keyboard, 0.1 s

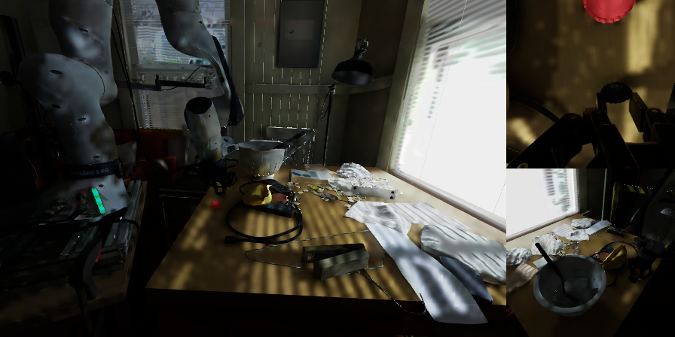R -119 299 726, 8 90 43, -98 0 20, 29. Camera 324, 0 28 96, 100 -2 0

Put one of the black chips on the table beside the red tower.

> x29
